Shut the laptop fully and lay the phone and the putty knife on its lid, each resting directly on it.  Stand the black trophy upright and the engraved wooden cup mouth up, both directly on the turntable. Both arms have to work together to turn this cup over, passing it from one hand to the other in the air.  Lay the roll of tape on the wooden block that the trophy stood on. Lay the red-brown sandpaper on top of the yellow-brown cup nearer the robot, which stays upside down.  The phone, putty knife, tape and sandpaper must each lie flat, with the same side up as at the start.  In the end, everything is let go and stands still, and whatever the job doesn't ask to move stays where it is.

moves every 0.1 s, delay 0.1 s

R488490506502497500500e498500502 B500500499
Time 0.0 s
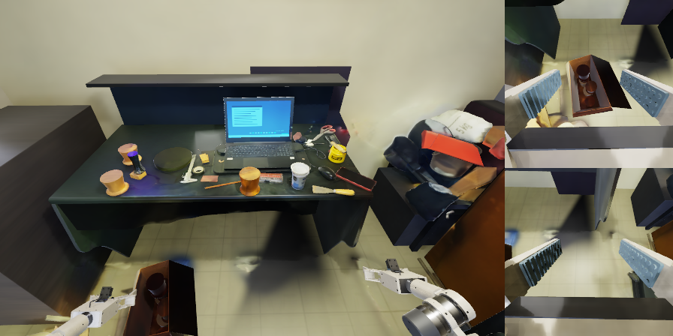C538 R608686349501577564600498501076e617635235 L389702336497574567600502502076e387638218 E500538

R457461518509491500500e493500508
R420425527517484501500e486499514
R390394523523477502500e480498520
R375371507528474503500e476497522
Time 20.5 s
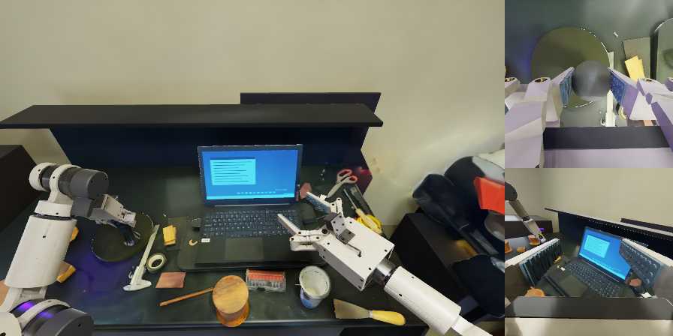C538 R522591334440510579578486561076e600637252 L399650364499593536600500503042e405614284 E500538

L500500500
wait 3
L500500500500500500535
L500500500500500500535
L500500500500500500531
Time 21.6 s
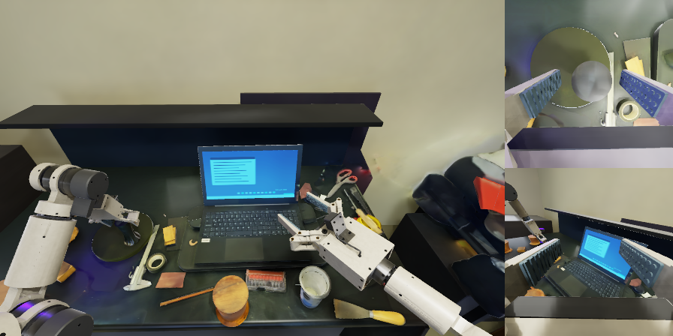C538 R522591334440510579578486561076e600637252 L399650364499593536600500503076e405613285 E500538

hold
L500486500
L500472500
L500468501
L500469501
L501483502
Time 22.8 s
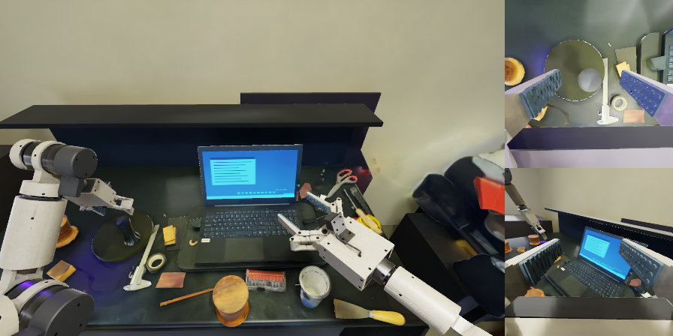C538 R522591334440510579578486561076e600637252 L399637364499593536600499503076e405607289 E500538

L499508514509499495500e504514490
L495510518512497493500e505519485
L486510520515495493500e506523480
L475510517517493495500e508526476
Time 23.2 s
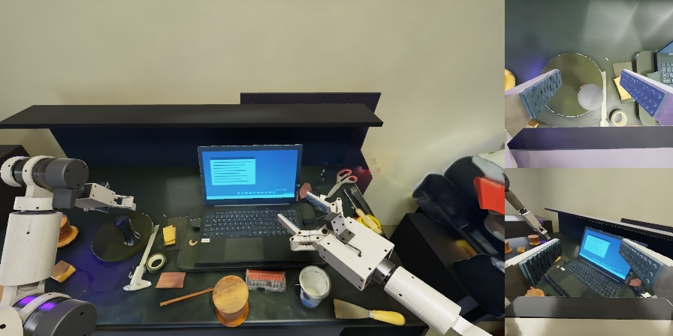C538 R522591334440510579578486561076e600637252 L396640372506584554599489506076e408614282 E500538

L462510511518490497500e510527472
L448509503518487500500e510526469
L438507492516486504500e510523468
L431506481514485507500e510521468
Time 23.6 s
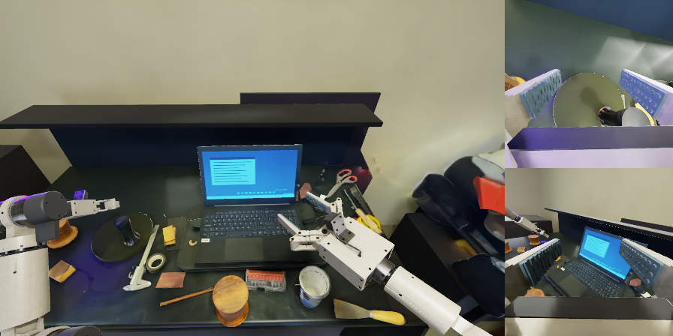C538 R522591334440510579578486561076e600637252 L378642374495568573597487519076e411624272 E500538

L429504472512484509500e510518469
L434501465510485510500e509514471
L443499465507487510500e507511476
L459499471503491508500e505507483
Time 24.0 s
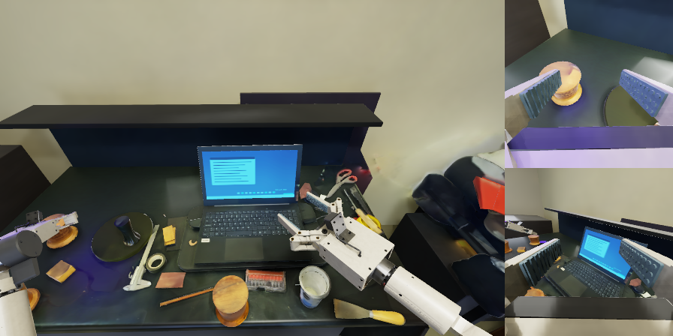C538 R522591334440510579578486561076e600637252 L345642360466550580591497541076e416631259 E500538

L477499482502495505500e503504490
L492500492501498502500e502502495
L499501498
hold
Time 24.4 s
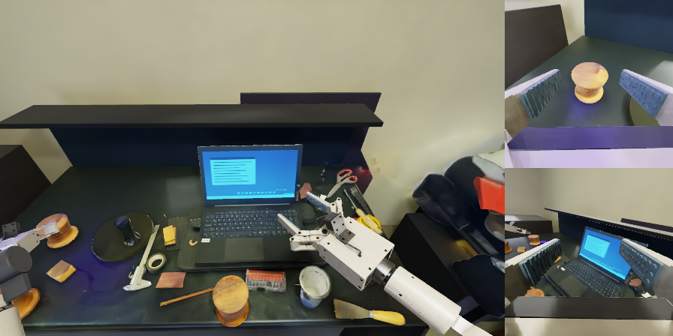C538 R522591334440510579578486561076e600637252 L340642355460547579589500545076e417633255 E500538

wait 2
L499511502e500502496
L499535504e500506487
L499553501e500508480
L500545497e499507483
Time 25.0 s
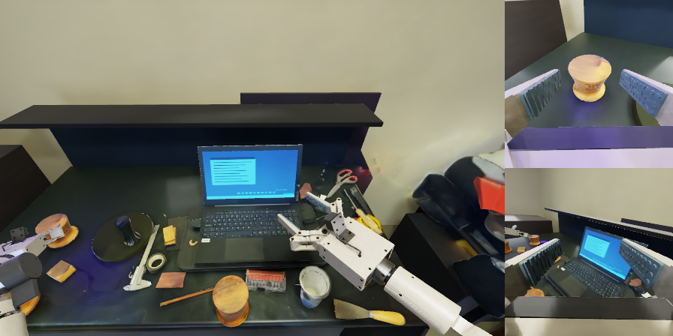C538 R522591334440510579578486561076e600637252 L339654356460546579589500545076e417634252 E500538

L500521497e499503492
L500505499
hold
hold
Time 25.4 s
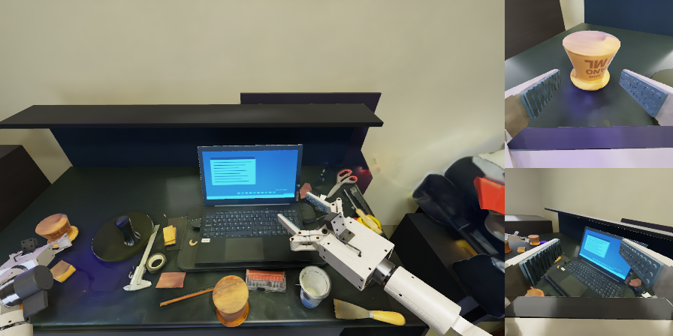C538 R522591334440510579578486561076e600637252 L339660355460547579589500545076e417635249 E500538

hold
L497502505
L495504510
L495505511
L495506511
L495505511
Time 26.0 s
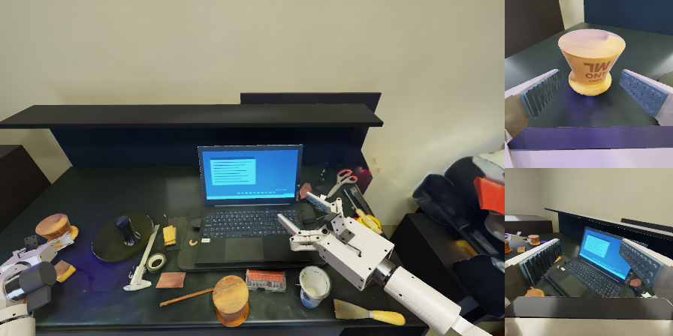C538 R522591334440510579578486561076e600637252 L337662360460547579589500545076e414635251 E500538

L495505511e487502503
L495505510e486502502
L495506510
L495506511
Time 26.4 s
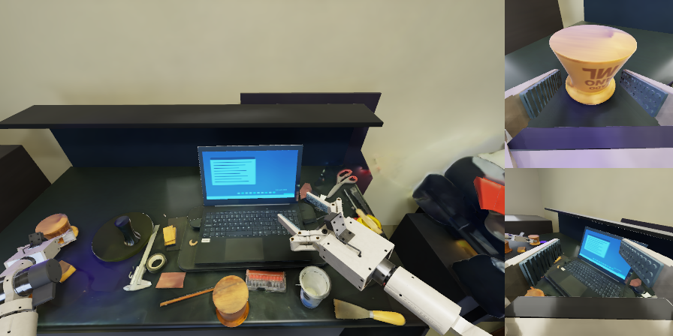C538 R522591334440510579578486561076e600637252 L335664365460547579589500545076e409635254 E500538

L494506510
L494506510
L495506510
L498503505499499500460
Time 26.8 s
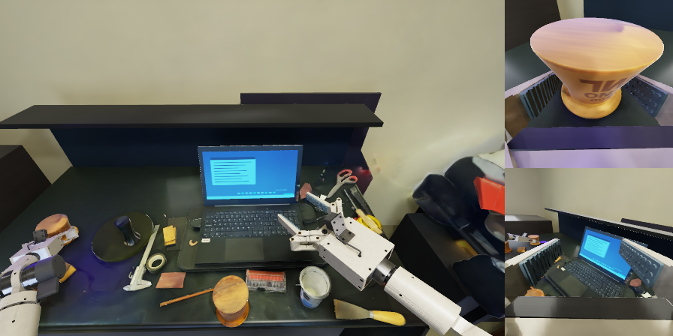C538 R522591334440510579578486561076e600637252 L332667369460547579589500545076e407634256 E500538

L500500501499499500460
L500500501500500500460e494503496
L500500500501500500460e494504495
L500500499500500500460
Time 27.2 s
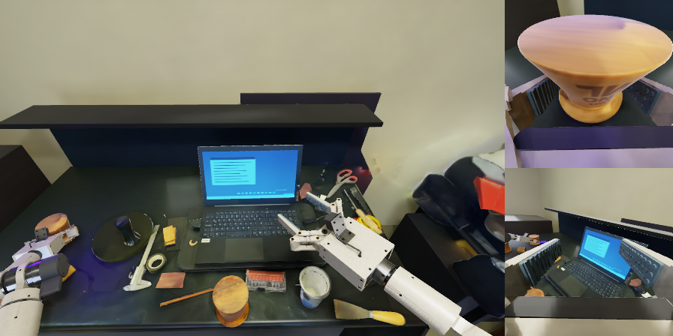C538 R522591334440510579578486561076e600637252 L332667370460547578589500546071e406634257 E500538

L500495500
L500490500
L500474500
L500461501
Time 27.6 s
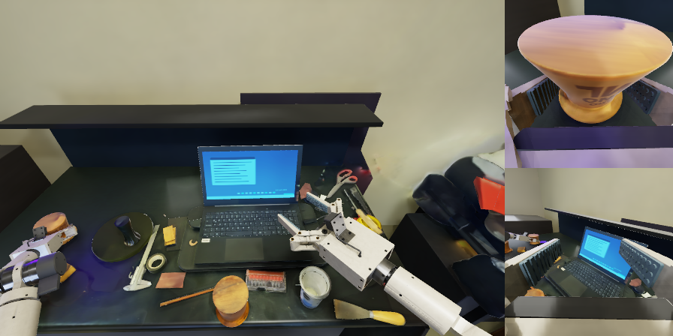C538 R522591334440510579578486561076e600637252 L332662369460548578589501546071e406633258 E500538

L500457501
L500456501
L500475501
L500494501
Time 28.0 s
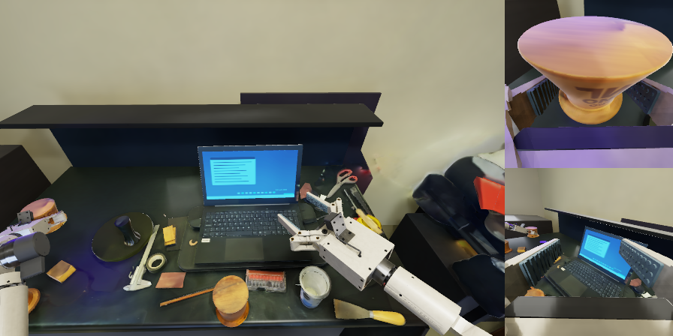C538 R522591334440510579578486561076e600637252 L332647369460548578589500546071e405631262 E500538

hold
hold
L503500501501501499490e498501498
L511501506502502496490e498501499
L522502512503504493490e499500500
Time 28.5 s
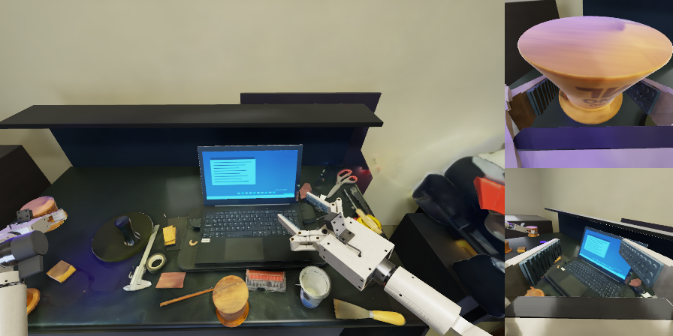C538 R522591334440510579578486561076e600637252 L335646371462547580590497544071e405631262 E500538

L534501516504507490490e499500500
L543500519504509488490e499500501
L553498521505510485490e500500501
L561495521506512483490e500500501
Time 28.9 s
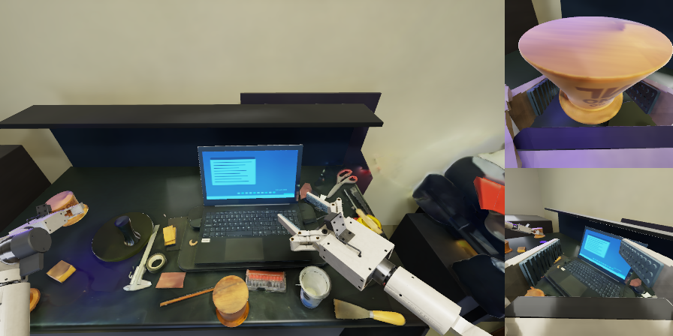C538 R522591334440510579578486561076e600637252 L353646380482546587592477531071e405631263 E500538

L570492519505514481490e500500501
L576487516505515480490e499500501
L578482512505516480490e500500501
L579480505504517480490e500500501
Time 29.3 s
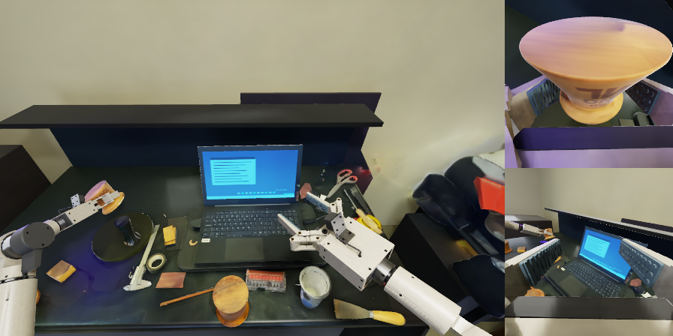C538 R522591334440510579578486561076e600637252 L382641387512539591587451509071e405631263 E500538

L581475499504517479490e500500501
L579471493503518480490e500500501
L574470488502518481490e500499502
L567468484502517482490e500500501
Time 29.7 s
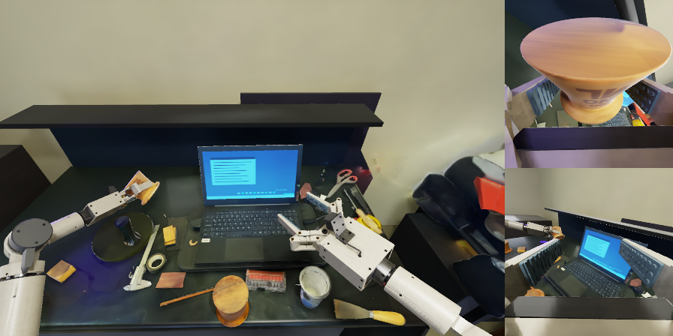C538 R522591334440510579578486561076e600637252 L417629387547524585567427484072e405631264 E500538

L560469480501516484490e500500501
L551471479500515486490e500500501
L542474480500513488490e500500500
L533479482500510490490e500501499
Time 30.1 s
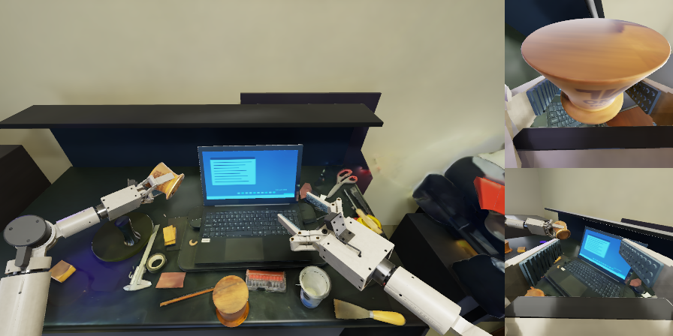C538 R522591334440510579578486561076e600637252 L442615380570508571542415468072e406630265 E500538

L523486485500507493490e500501498
L513493491500504496490e500501499
L505499496e500500500
L501502499
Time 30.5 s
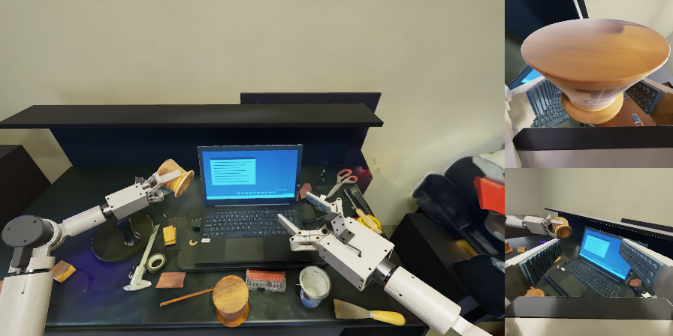C538 R522591334440510579578486561076e600637252 L451609375576500565531412464072e406630265 E500538

L501502499
L501502499
L501502499
L501502499
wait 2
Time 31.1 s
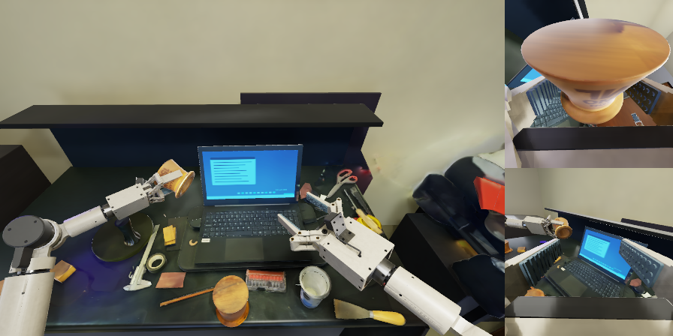C538 R522591334440510579578486561076e600637252 L451609375576500565531412464072e406630265 E500538

L508499498499503498490e499499503
L528494494497509494490e500495508
L550488488494515490490e501490515
L564483481491520487490e502486520
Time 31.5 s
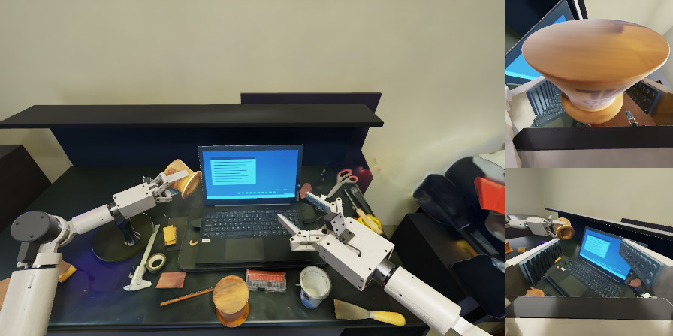C538 R522591334440510579578486561076e600637252 L460607373582497557521409465072e406628268 E500538

L567480476488522486490e502482523
L564479473486522486490e502480524
L554481474486520487490e503480522
L541485478486517490490e503481519
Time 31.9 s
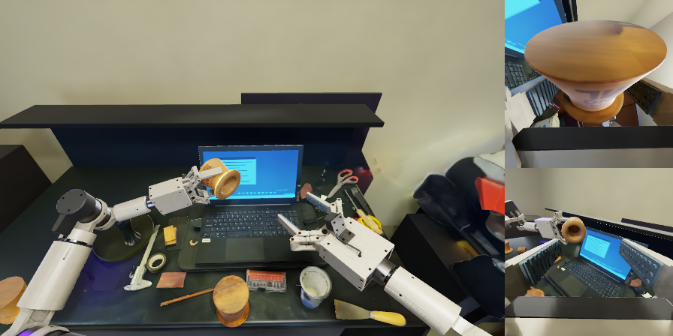C538 R522591334440510579578486561076e600637252 L491598362595483526487402484072e406621277 E500538

L529489484489512494490e502485515
L516493491493506496490e501491508
L505497497498502499490e500497503
hold
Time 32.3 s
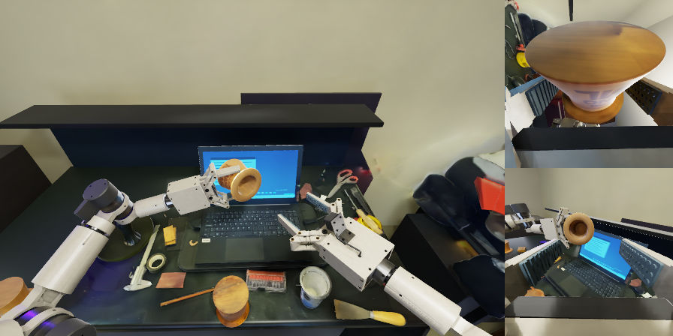C538 R522591334440510579578486561076e600637253 L499595357596479517479402496072e407616282 E500538

hold
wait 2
R497500501e502499504
R489500505500498501500e506495514
R481500510e511490526
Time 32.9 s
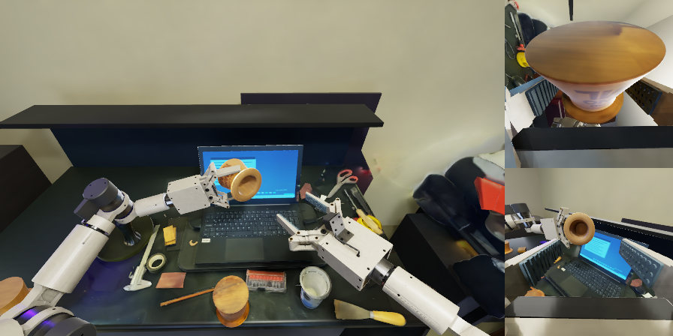C538 R520591334439510578577487562076e602635257 L499595357596479517480402496072e407616282 E500538

R478501517501499499500e514484536
R480502522e517480540
R485503526e518477538
R491504528e516477533
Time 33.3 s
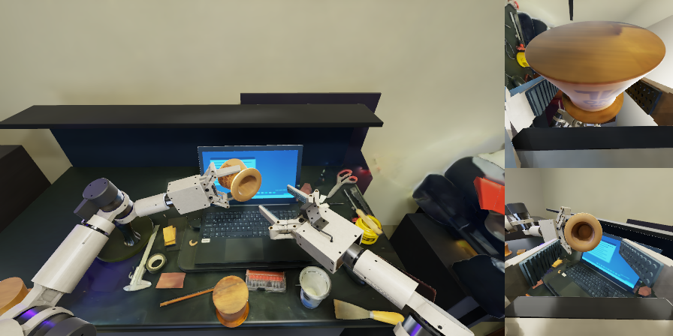C538 R512592342438510578577487563076e606630269 L499595357596479517480402496072e407616282 E500538

R497503525500502500500e513480526
R500501516e507486516
R500499506e502495506
hold
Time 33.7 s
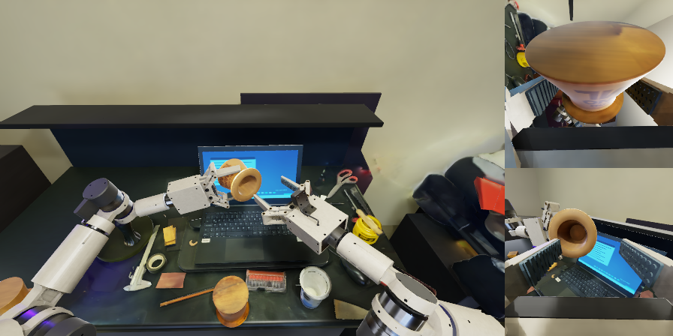C538 R510593350439510579578487561076e611623279 L499595357596479517480402496072e407616282 E500538

hold
hold
hold
R498500503500500499470
R495500507499501499470
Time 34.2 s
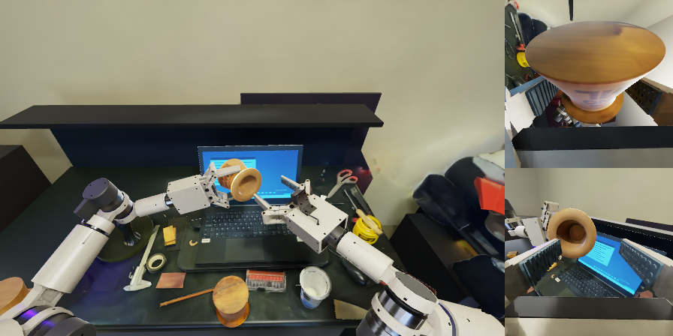C538 R510593351439510579578486561069e610622279 L499595357596479517480402496072e407616282 E500538

R495500507499501499477
R495500506499500500494e488504496
R496499506e487506494
R496500505
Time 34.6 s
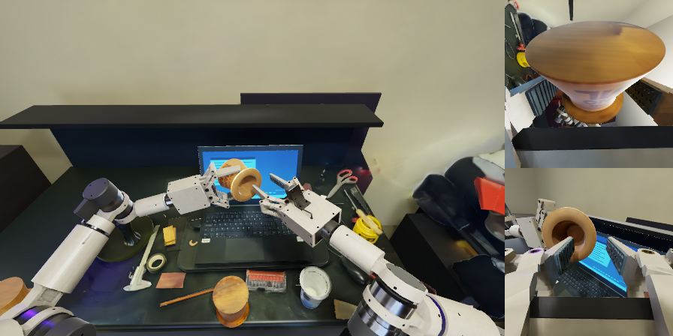C538 R508593354440512579578487561046e607622280 L499595357596479517480402496072e407616282 E500538

R496500504500501499500
R497500504
R497500504
R497500503499500500500e489504495
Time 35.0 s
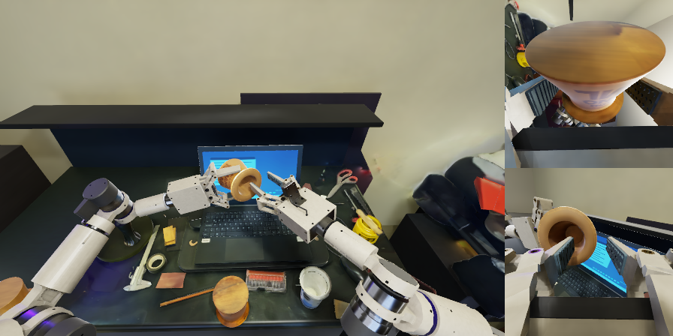C538 R506593355441512580578486560046e604622279 L499595357596479517480402496072e407616282 E500538

R498500503e487505493
R498500503
R498500502
R498500502
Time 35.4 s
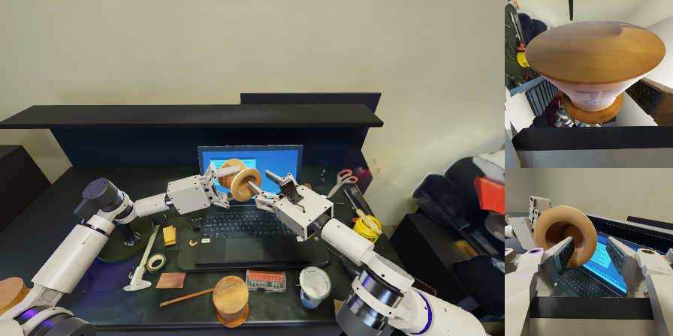C538 R505593357441513580578486560046e601623278 L499595357596479517480402496072e407616282 E500538

R498500502499500499500
R499500502e490503495
R499499502e489506492
R498500501
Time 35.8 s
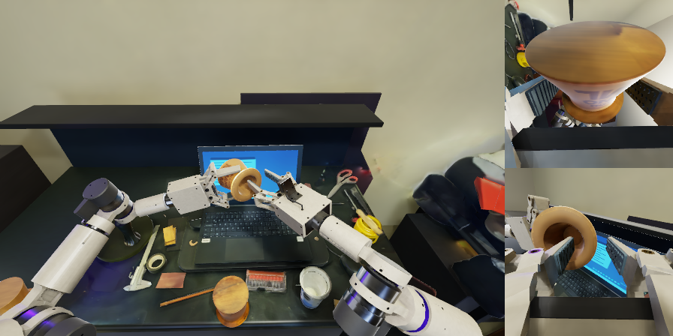C538 R505593358441514580578486561046e599623277 L499595357596479517480402496072e407616282 E500538

R498500501
R499500502
R499500502
R498500502e493501498
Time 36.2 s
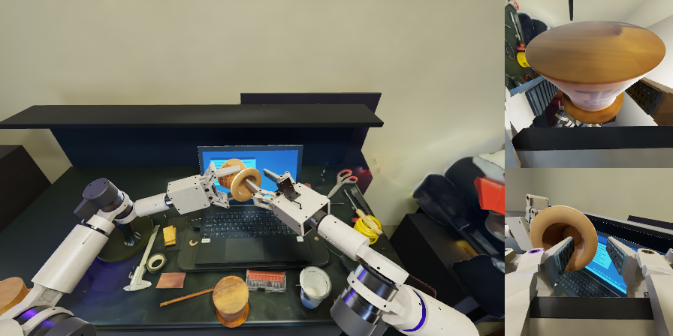C538 R504594358441514580578486561046e597624277 L499595357596479517480402496072e407616282 E500538

R498500502e492501497
R499500502
hold
R499500500499501500460
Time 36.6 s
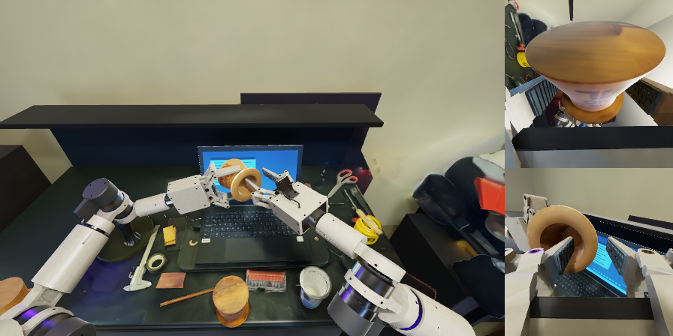C538 R504593359441514580578486561046e596624276 L499595357596479517480402496072e407616282 E500538

R499500500499501500460
R500499500500500500466
R500500500500500500480
R500500500500500500480
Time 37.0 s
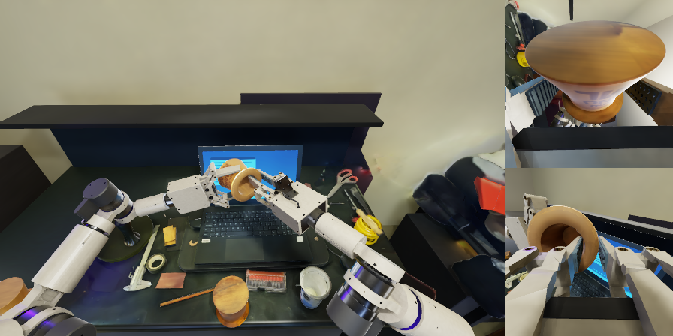C538 R503593359441514580579486560021e596624276 L499595357596479517480402496072e407616282 E500538

R500500500500500500480
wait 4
L500500500500500500514
L500500500500500500505
hold
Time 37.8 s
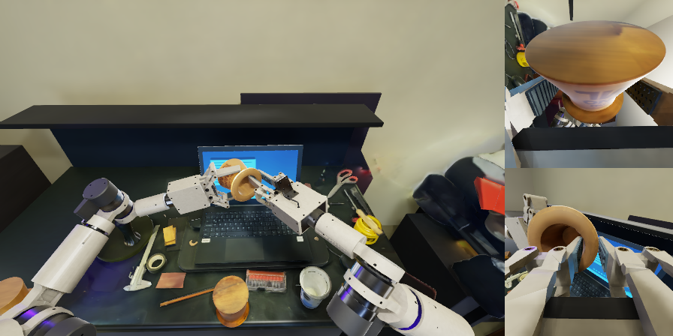C538 R503593359441514580579486560021e596624276 L499595357596479517480402496073e407616282 E500538

hold
hold
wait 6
L480504497e489507496
L445512488e466519485
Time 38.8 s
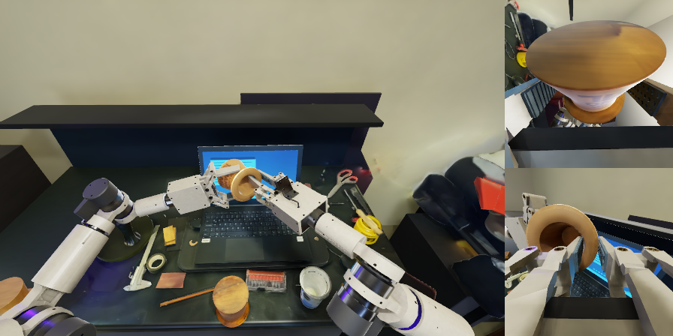C538 R504593359442514580579486560020e596624276 L496595357596479516480402496075e404617281 E500538

L441514485500500502500e462520483
L471509492e482508491
L495502499
hold
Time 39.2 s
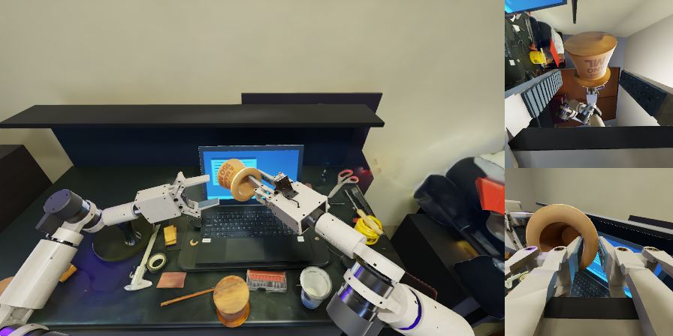C538 R503593359441514580579486560020e596624276 L481599352597481517481402496075e396622277 E500538

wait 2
L502502498502501501500e500499501
L507506492507502506500e500498503
L513512485514503512500e499497504
L517518480520506517500e498495506
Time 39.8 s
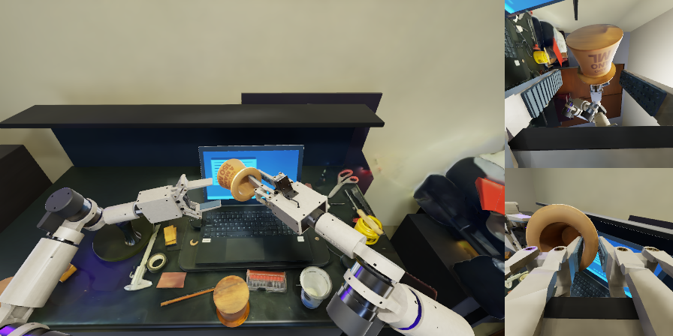C538 R503593359441514580579486560020e596624276 L484602349599489512491401486075e395621278 E500538

L517523478525507521500e497492509
L515527477531508523500e496493509
L511530479535510525500e497491510
L506530484537511526500e498490511
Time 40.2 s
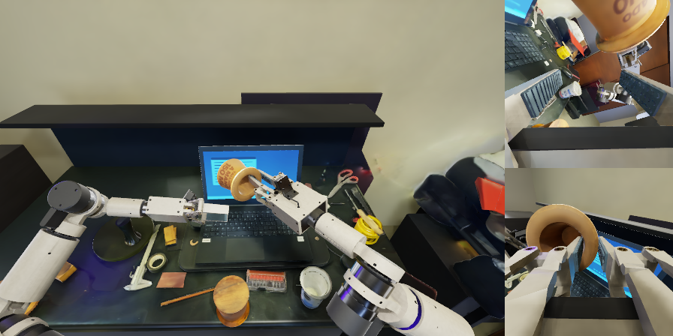C538 R503593359441514580579486560020e596624276 L491614339597524502521420443075e394618281 E500538

L501527489539512526500e498489511
L496521495541513525500e497489510
L493513500541513524500e497489510
L492505504539512522500e498489509
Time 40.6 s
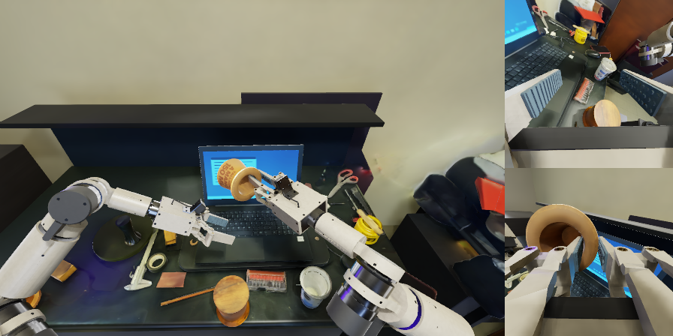C538 R503593359441514580579486560020e596624276 L489624337581558511528479406075e393613285 E500538

L493497505537512519500e499490508
L494491505535512517500e499491507
L495487505531511514500e499491507
L496484504526509512500e499492506
